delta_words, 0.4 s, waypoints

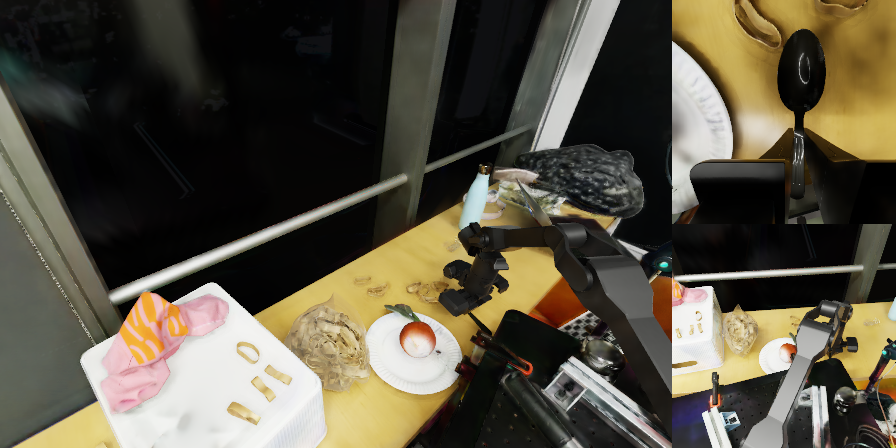R 354 658 588, -3 100 6, 87 -1 49, 6. Camera 698, 1 56 83, 100 -3 0

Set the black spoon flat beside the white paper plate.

R left 5 near 4 ccw 2 close 5
